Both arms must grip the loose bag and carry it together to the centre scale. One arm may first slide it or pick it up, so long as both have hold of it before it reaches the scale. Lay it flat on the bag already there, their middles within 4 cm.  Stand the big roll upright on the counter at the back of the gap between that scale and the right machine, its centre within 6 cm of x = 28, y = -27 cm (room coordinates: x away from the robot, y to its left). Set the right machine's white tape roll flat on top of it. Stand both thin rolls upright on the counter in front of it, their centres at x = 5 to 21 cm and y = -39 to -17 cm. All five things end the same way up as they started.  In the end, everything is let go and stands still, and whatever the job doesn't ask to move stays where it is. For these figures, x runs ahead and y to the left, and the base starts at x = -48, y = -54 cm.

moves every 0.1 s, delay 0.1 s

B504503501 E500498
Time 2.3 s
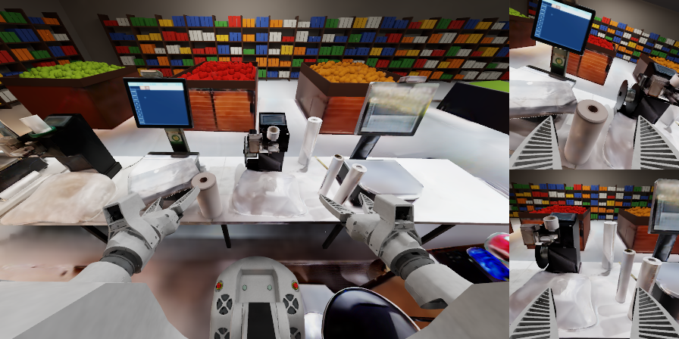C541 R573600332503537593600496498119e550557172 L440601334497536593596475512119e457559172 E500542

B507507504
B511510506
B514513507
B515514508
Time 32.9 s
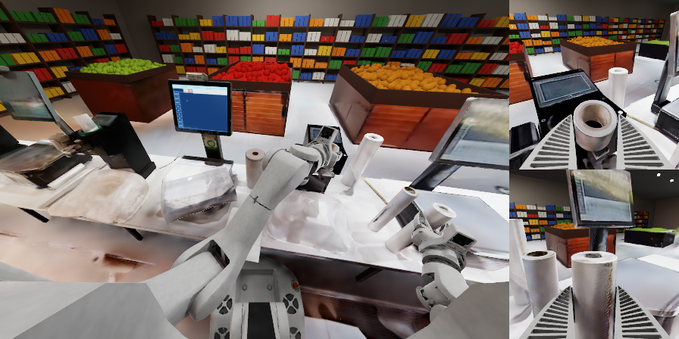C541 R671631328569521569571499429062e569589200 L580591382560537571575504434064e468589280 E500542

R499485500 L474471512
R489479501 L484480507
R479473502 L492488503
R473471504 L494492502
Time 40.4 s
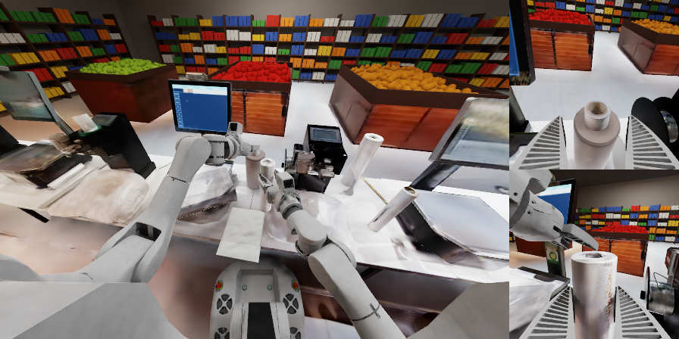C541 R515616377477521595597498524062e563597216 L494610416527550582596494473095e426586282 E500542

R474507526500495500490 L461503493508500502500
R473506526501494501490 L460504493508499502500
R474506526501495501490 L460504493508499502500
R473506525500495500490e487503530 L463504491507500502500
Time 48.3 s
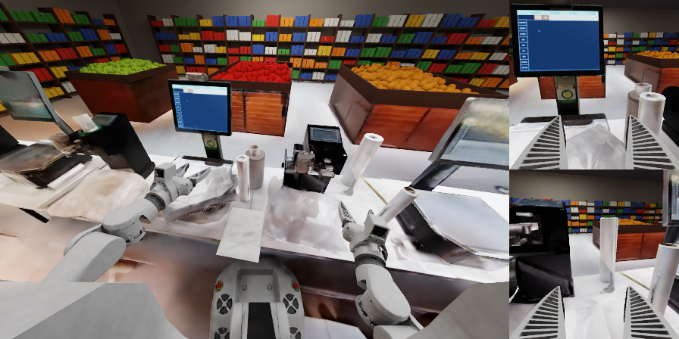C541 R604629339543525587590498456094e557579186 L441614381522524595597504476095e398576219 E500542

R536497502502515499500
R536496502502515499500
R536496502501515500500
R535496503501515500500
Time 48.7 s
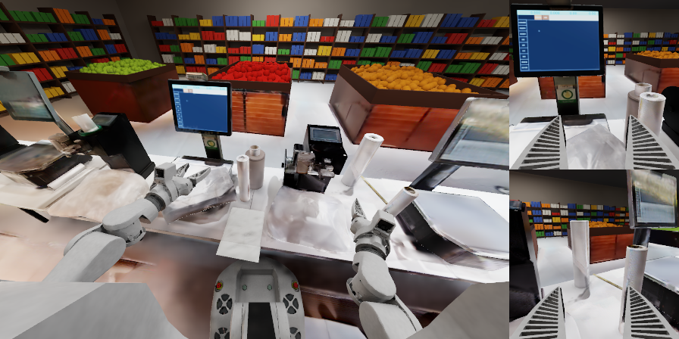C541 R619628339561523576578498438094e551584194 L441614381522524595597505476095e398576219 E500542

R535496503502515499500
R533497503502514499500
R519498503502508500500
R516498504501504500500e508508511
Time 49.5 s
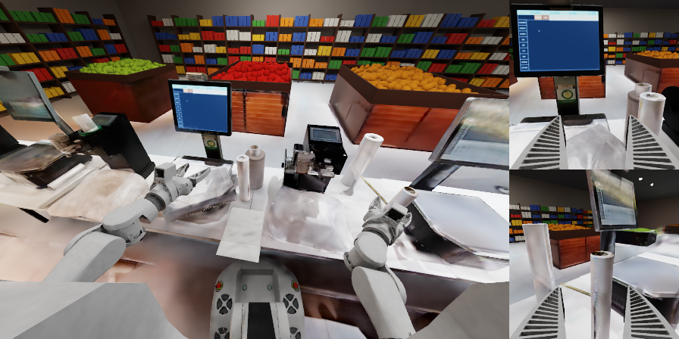C541 R639627340578521559561499421094e550593209 L441613381522524595597505476095e398576219 E500542

R509500503
R507500503
R505500502
R505500502
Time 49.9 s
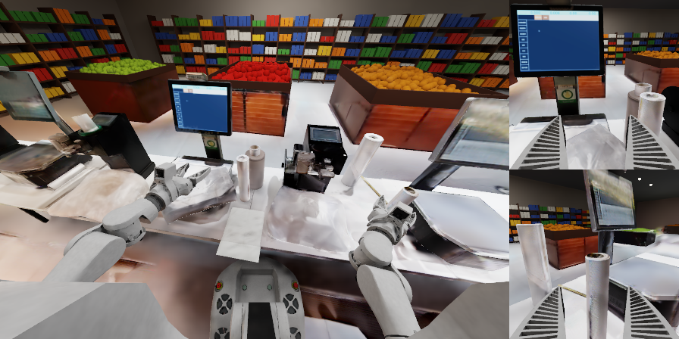C541 R643627340578521559560499420094e551593210 L441613381522524595597505476095e398576219 E500542

R505501502
R503500502
R502500502
R503500503
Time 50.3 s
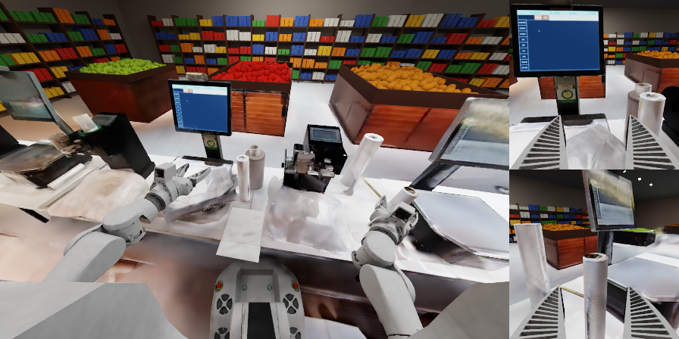C541 R645627340578521559560498420094e552594210 L441613381522524595597505476095e398576219 E500542

R502500502
hold
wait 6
R507501506
R514502511
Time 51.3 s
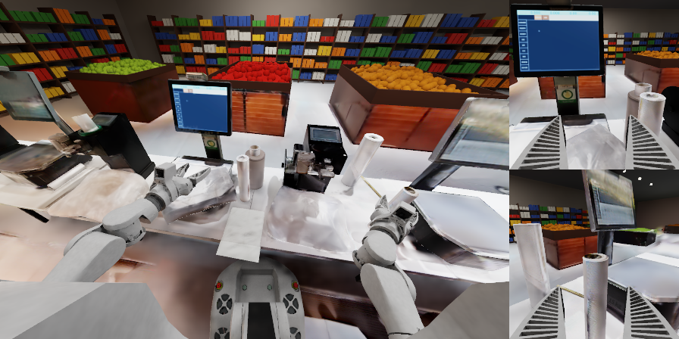C541 R646628341578521559561499420094e553595211 L441613381522524595597505476095e398576219 E500542

R521503517
R525503521
R524502521
R521502519
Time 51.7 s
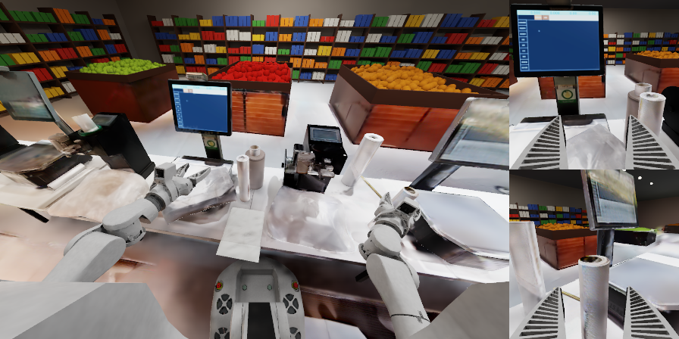C541 R655630347578521559561499420094e557598218 L441613381522524595597505476095e398576219 E500542

R514501513500501500460
R507500508500501500460
R503499503500500500460
R503500500500500500460
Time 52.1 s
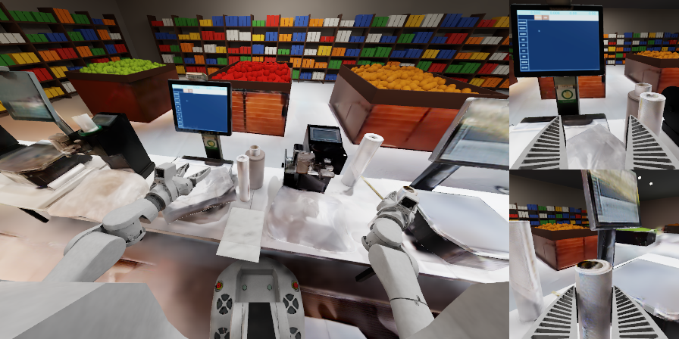C541 R660630352578521559560499420052e560599224 L441613381522524595597505476095e398576219 E500542

R501492500500500500460
R499485500500500500460
R482470502
R467459504
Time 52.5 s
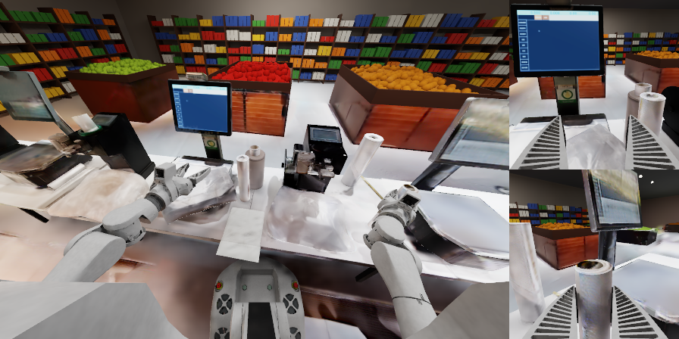C541 R659626353578522559560499420051e560599224 L441613381522524595597505476095e398576219 E500542

R457457507
R459457505
R471469503e479498503
R484480501e481498504
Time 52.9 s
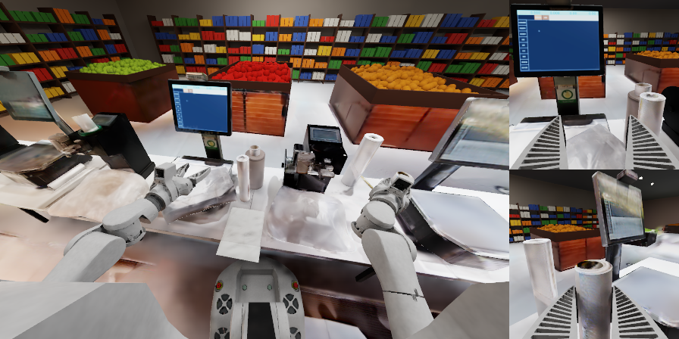C541 R644611355578522559560498420051e555599223 L441613381522524595597505476095e398576219 E500542

R491491501
R496495501
R498496501
R498495501
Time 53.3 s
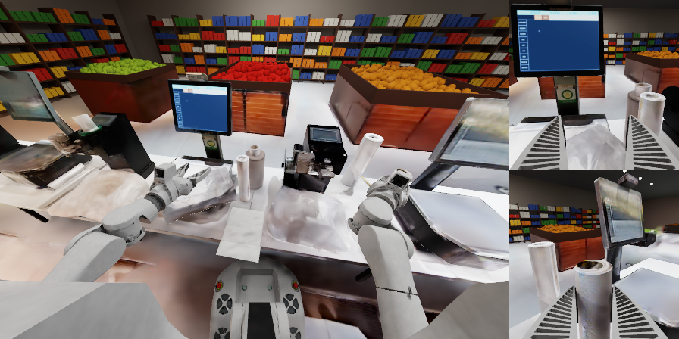C541 R641609355578522558560499420051e551598224 L441613381522524595597505476095e398576219 E500542

R499496500
R499496500
R499497500
R499498500
R500498500
hold
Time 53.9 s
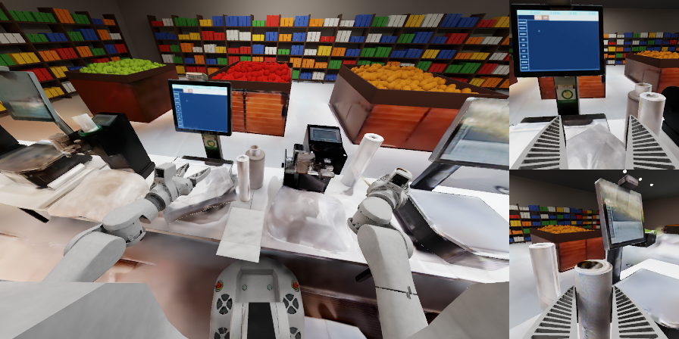C541 R641608355578521559560499420051e551598223 L441613381522524595597505476095e398576219 E500542

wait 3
R491499498500497500490
R482499496500494500490
R474502491500491499490
R468503489499489499490
R466504487499488500490
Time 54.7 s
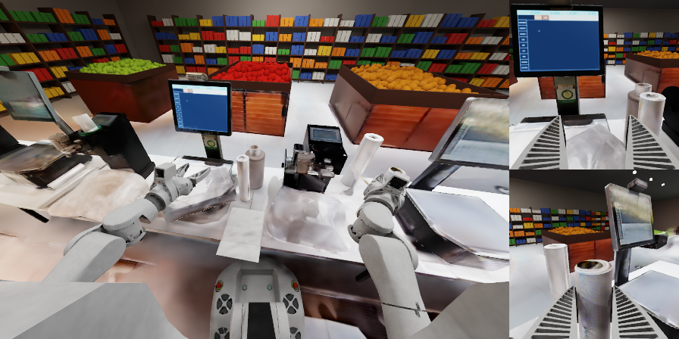C541 R633607354572520566568499426051e552596215 L441613381522524595597505476095e398576219 E500542

R467503487499488500490
R466504487499488500490
R465504488499488500490
R465504488499488500490
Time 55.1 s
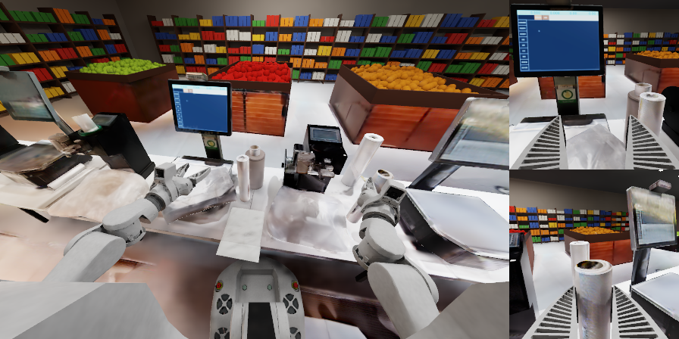C541 R619607351560520578579499439051e555589200 L441613381522524595597505476095e398576219 E500542

R465504488499488500490
R465504488499488500490
R465503488499488500490
R465503488499488500490e506478476
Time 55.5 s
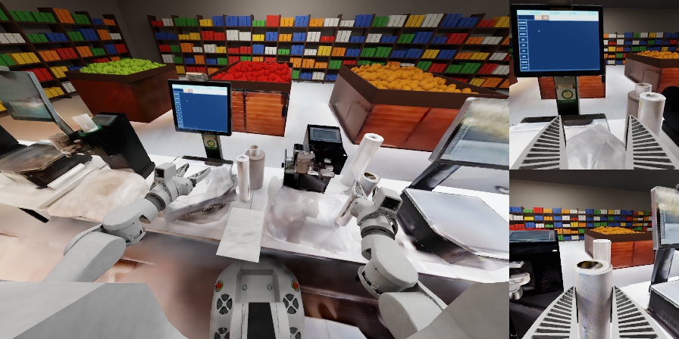C541 R605607347546520587589499454051e559581189 L441613381522524595597505476095e398576219 E500542

R465503488499488500490e506479478
R465503489499488500490
R465502490499488500490
R465502493499489500490
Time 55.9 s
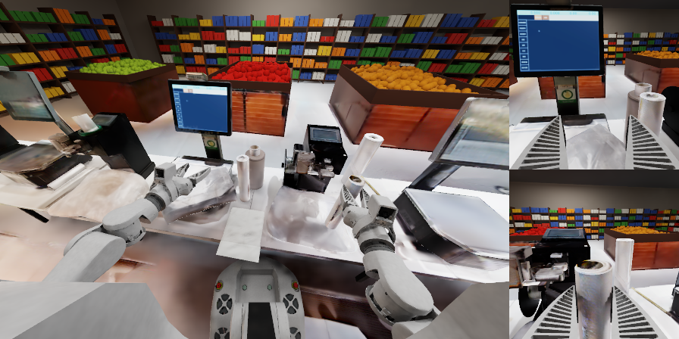C541 R591607344530520593595499469051e562574181 L441613381522524595597505476095e398576219 E500542

R465502496500490500490
R466502501500491500490
R466502504499492500490
R466503507499493500490
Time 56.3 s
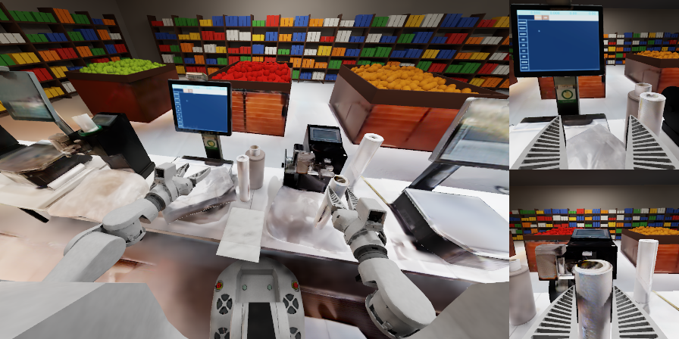C541 R576607343517521596598499483051e566571179 L441613381522524595597505476095e398576219 E500542

R467500511500493500490
R467500513500493500490
R467501514500493500490
R467501514500493499490
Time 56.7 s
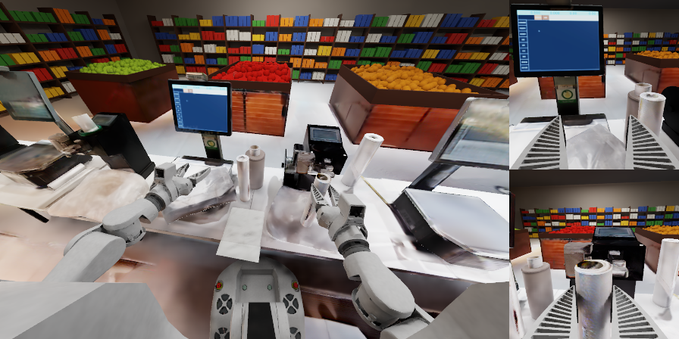C541 R563607348507521598600499493051e567575182 L441613381522524595597505476095e398576219 E500542

R467501514500494499490
R467501514500494500490e496515514
R468501514500494500490
R469502515500494500490
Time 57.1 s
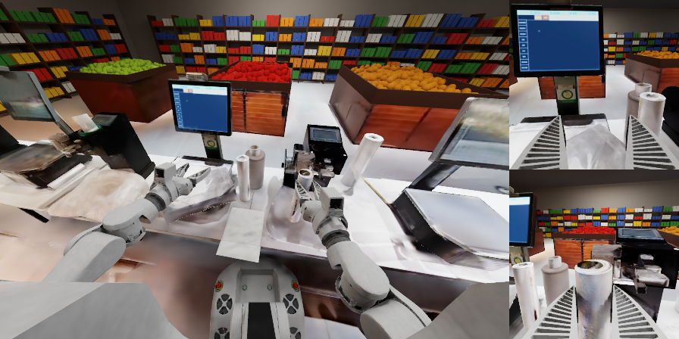C541 R549607353499521598600499502051e567580187 L441613381522524595597505476095e398576219 E500542

R470502516500494500490
R472504518500494500490
R473506520500494499490
R476508523500495499490
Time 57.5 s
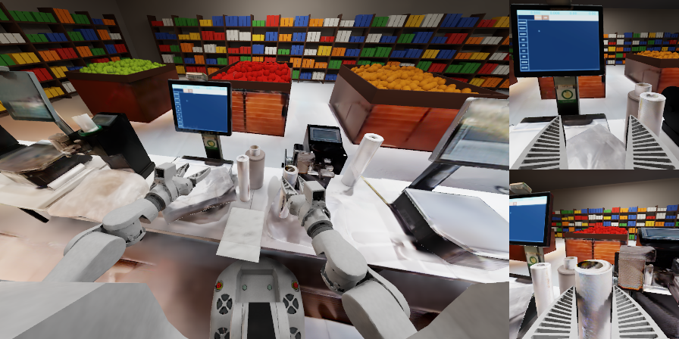C541 R536608360490521597599499510051e566586195 L441613381522524595597505476095e398576219 E500542

R478508525500496500490
R481510527500496500490
R482512529500496500490
R483513529500496500490
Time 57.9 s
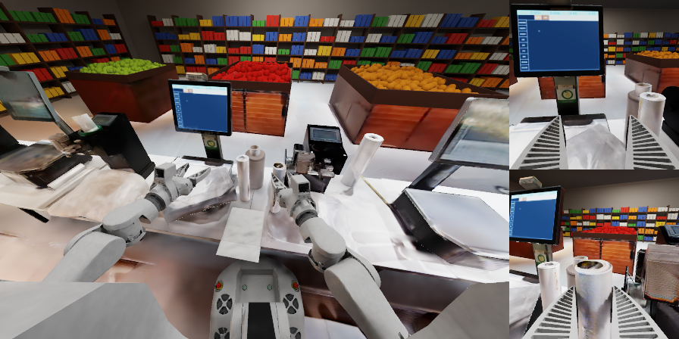C541 R528612370484521597599498516051e564593206 L441613381522524595597505476095e398576219 E500542

R482512530500495501490
R483512530500496501490
R483511531500496500490
R482511530500496501490
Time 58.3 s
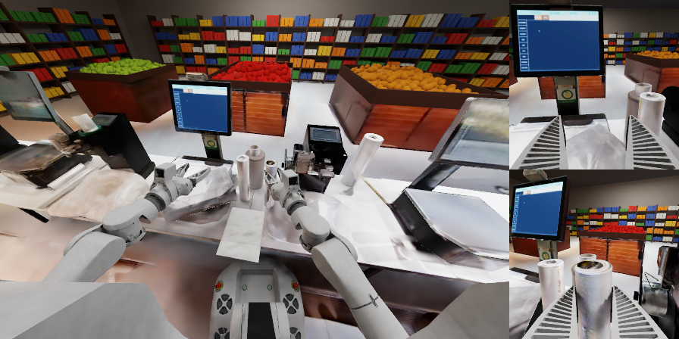C541 R521618382479521595597498522051e562598219 L441613381522524595597505476095e398576219 E500542

R483510530500496501490
R485512528500496501490
R487512526
R491513519500498500490
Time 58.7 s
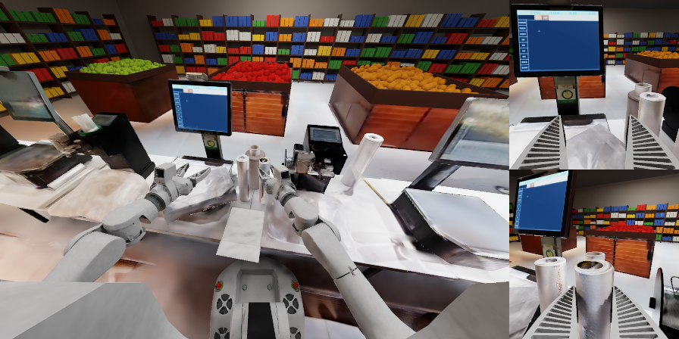C541 R515623393473521594596498528051e560601231 L441613381522524595597505476095e398576219 E500542

R495514514
R499513509e494500509
R499512506
R501506504
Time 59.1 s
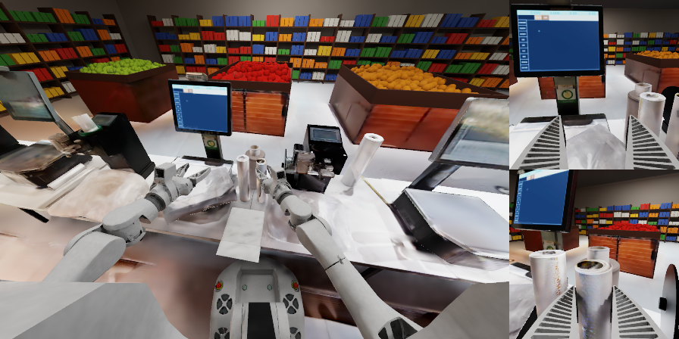C541 R512629398471521593595498530051e558601237 L441613381522524595597505476095e398576219 E500542

R504502503
R504501501500501500525
R504501499500501500525
R506496493500500501522
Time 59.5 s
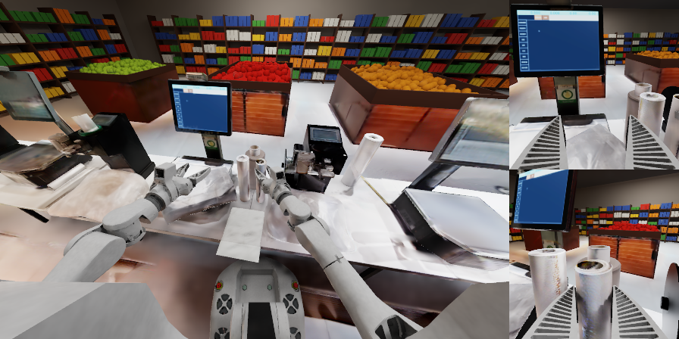C541 R512629399471521594595498530062e558601237 L441613381522524595597505476095e398576219 E500542

R508493488
R512482474
R515472462
R513476465
